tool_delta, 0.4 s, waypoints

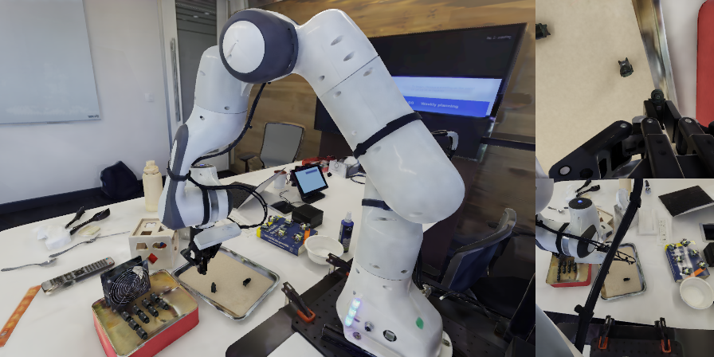R -178 568 681, -1 100 -2, -75 -2 -66, 14. Camera 664, 2 35 94, 100 -6 0

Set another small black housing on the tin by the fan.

R569644488502500483486
